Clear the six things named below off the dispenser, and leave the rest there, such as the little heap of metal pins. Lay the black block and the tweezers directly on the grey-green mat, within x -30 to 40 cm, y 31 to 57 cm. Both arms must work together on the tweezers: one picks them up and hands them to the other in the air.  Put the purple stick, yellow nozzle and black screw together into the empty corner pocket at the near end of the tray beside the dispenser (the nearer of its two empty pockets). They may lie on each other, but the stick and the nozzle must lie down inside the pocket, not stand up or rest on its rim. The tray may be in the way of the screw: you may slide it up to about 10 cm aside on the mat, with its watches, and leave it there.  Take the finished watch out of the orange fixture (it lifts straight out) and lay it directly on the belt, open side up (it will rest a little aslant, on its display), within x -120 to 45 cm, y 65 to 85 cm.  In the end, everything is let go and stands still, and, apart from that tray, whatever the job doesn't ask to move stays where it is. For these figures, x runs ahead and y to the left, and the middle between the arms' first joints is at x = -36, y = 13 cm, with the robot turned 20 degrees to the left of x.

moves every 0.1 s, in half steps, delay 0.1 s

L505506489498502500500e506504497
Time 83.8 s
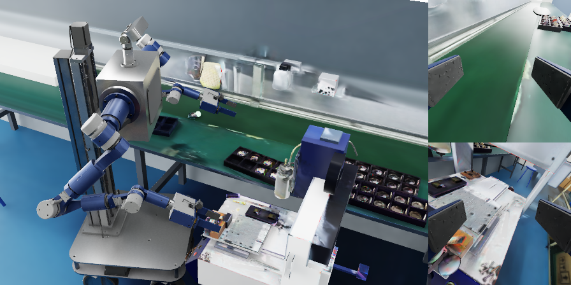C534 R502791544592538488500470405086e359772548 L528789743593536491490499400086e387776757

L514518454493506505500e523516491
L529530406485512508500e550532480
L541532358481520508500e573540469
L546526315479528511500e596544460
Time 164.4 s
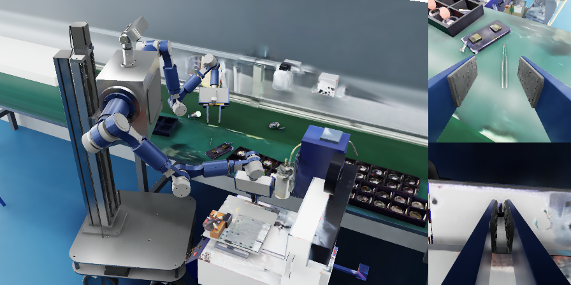C534 R543828611511596524593499463007e466758571 L500795721497564423400500505050e451783751

R500498500500500500495
R500500500500500500506
hold
hold
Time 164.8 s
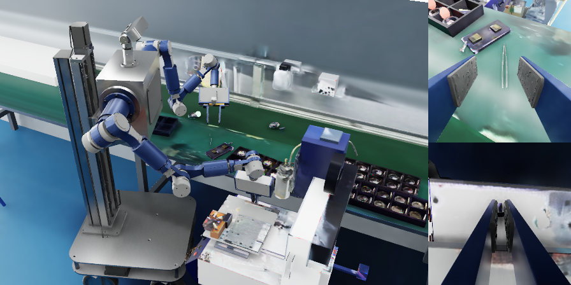C534 R543828611511596524593499463008e466758571 L500795721497564423400500505050e451783751

R496496502
R494492503
R491486505
R485482506
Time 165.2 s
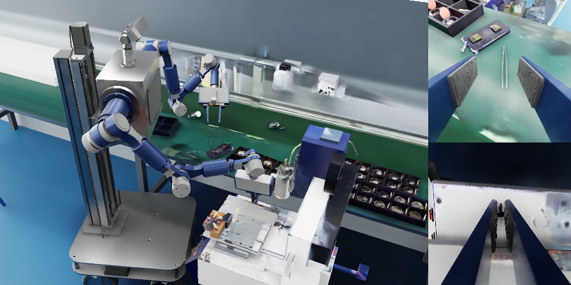C534 R542825611512596524593498463008e466758571 L500795721497564423400500505050e451783751

R485480508
R485480508
R485478508
R485480508500500502500
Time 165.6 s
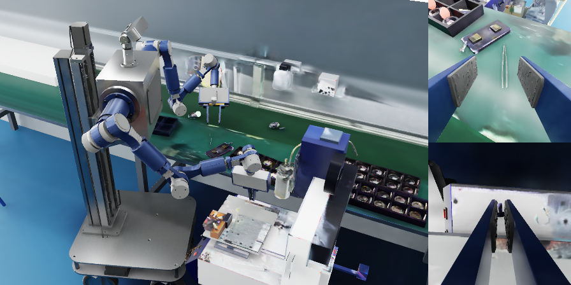C534 R539821613512596524593498463008e465760571 L500795721497564423400500505050e451783751

R489478505
R492476503
R498474502
R500474500
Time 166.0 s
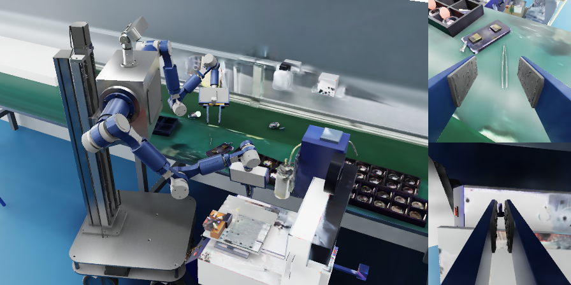C534 R537817613510597523593499462008e465760571 L500795721497564423400500505050e451783751

R500472500
R500472500
R500472500
R500472500
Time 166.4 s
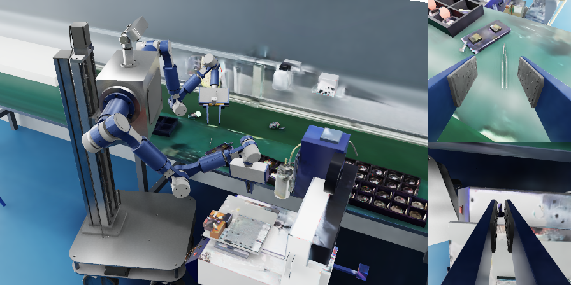C534 R537811613510597523593499462008e466758571 L500795721497564423400500505050e451783751

R500472500
R500474502
R502480502
R502484500
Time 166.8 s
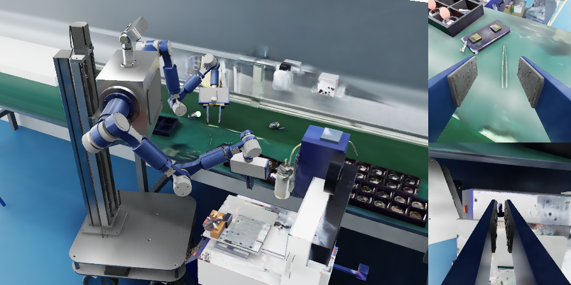C534 R537806613510597523593499462008e467757571 L500795721497564423400500505050e451783751

R500492500
hold
hold
hold
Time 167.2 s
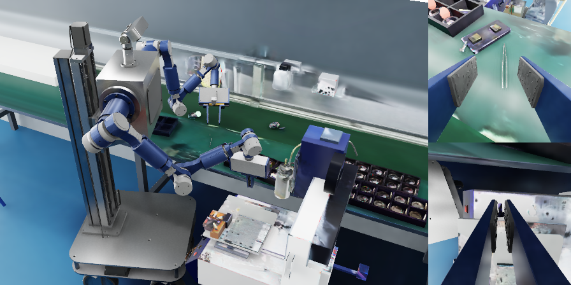C534 R537805613510597523593499462008e467757572 L500795721497564423400500505050e451783751

R498500514e497502508
R488504552501506496500e485512528
R476502600507512491500e468524550
R465494639513516488500e454530570
R457474658519520488500e447526579
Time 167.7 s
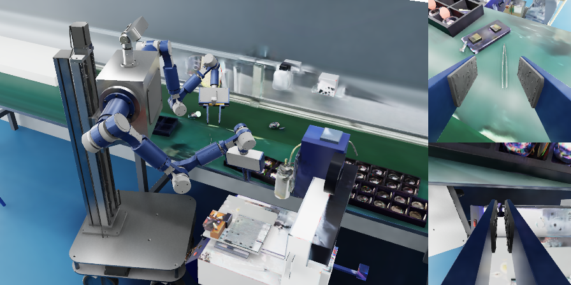C534 R534804628516595526590497456008e463759579 L500795721497564423400500505050e451783751

R453454661525520487500e443520580
R458442646527520487500e446514571
R466442615525516491500e455506558
R478458569517510494500e472502536
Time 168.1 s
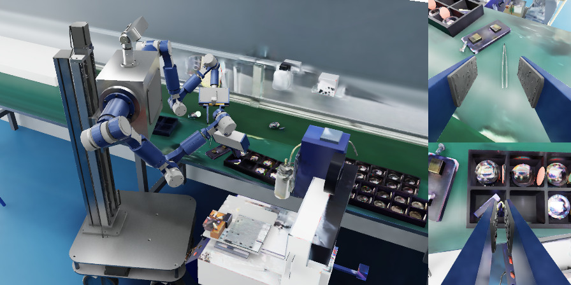C534 R524793662531586540581498441008e453763594 L500795721497564423400500505050e451783751

R491482525506504497500e490500513
R499496504
hold
hold
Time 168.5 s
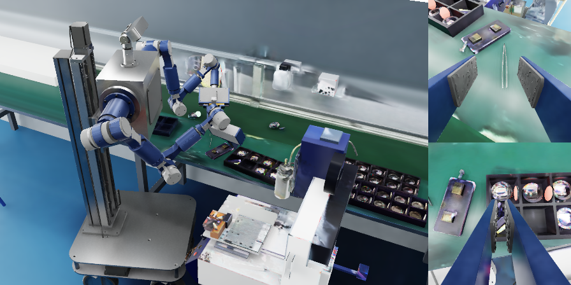C534 R523791665533585542580499440008e450764597 L500795721497564423400500505050e451783751

hold
R500506500
R500512500
R500520498
R500526498
R500528498
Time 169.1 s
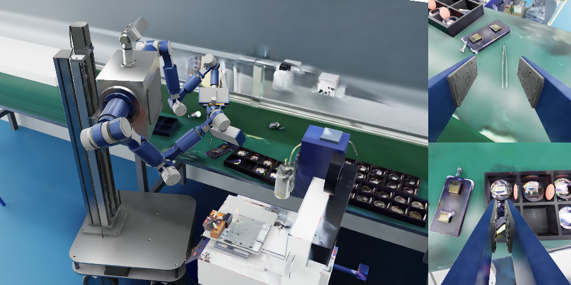C534 R524793665533585542580499439008e449765597 L500795721497564423400500505050e451783751

R500528498
R500528498
R500528498
R500528498
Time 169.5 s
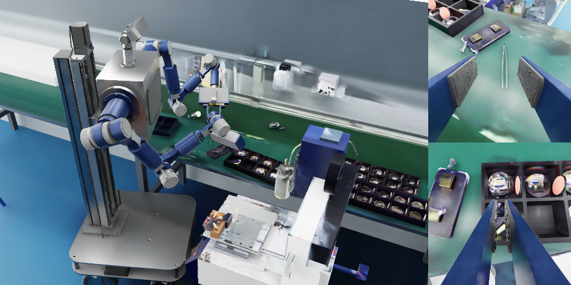C534 R524799665533585542580499439008e447767595 L500795721497564423400500505050e451783751

R500528498
R500526500
R500522500
R498514500
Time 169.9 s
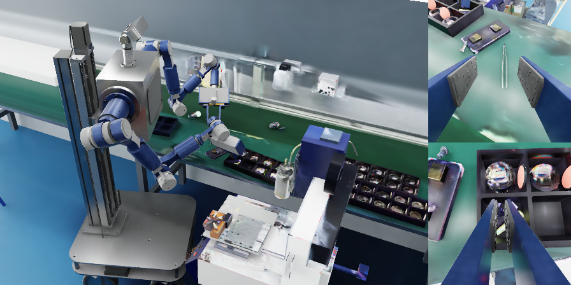C534 R524805664533585542580499439008e446768594 L500795721497564423400500505050e451783751

R500508500
R500504500500500500514
R500502500500500500509
hold
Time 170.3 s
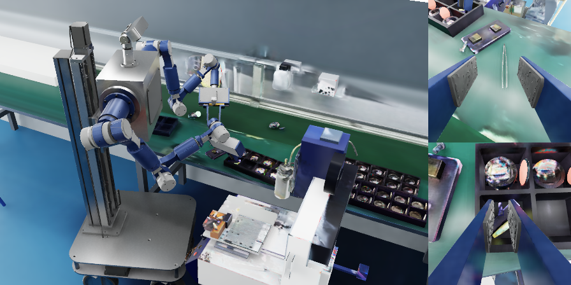C534 R524806664533585542580499440018e445769594 L500795721497564423400500505050e451783751

hold
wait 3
R500494500
R500490500
R500482500
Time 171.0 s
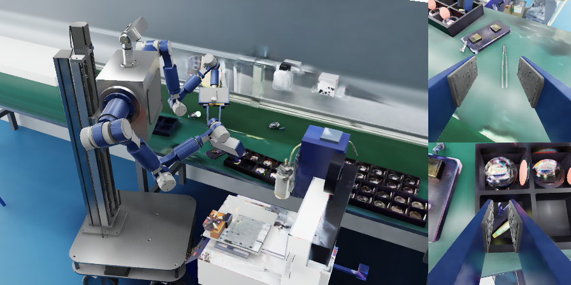C534 R524806664533585541580499440017e445769594 L500795721497564423400500505050e451783751

R500476500
R500474500500500500533
R498474500500500500533
R498474496500500500512
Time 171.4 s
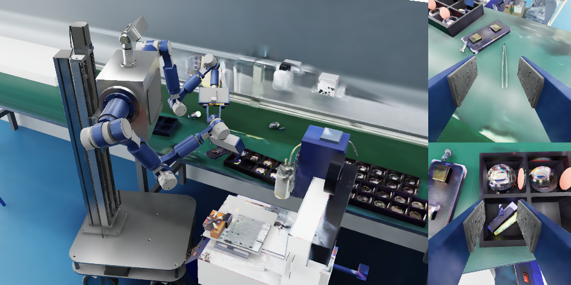C534 R523801664533585542580499440050e447768594 L500795721497564423400500505050e451783751

R495476493
R495478491
R493478491
R493482493
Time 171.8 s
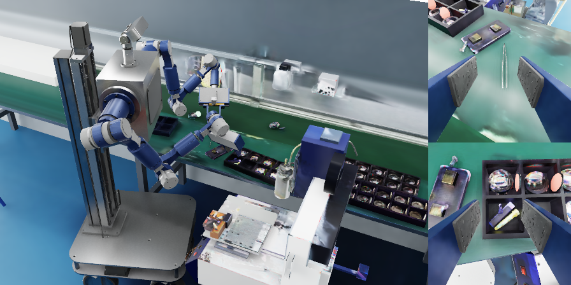C534 R522796663533585541580499440050e447767595 L500795721497564423400500505050e451783751

R495488495
R498494498
hold
hold
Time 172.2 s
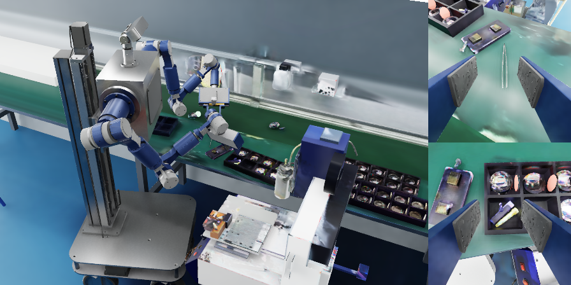C534 R521794662533585542580499440050e448767595 L500795721497564423400500505050e451783751

hold
hold
hold
hold
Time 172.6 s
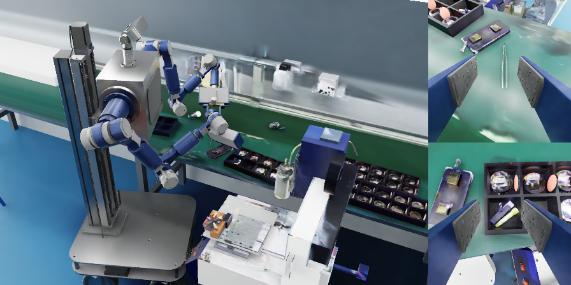C534 R521794662533585542580499440050e448767595 L500795721497564423400500505050e451783751

hold
hold
hold
hold
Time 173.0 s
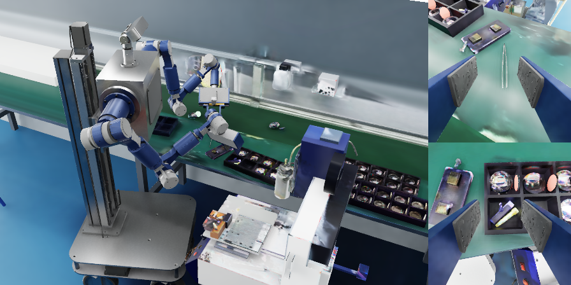C534 R521794662533585542580499440050e448767595 L500795721497564423400500505050e451783751

hold
hold
hold
hold
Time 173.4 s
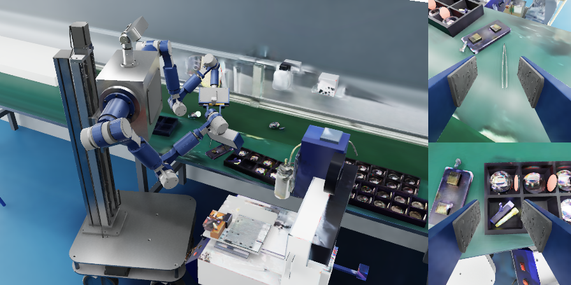C534 R521794662533585542580499440050e448767595 L500795721497564423400500505050e451783751

done
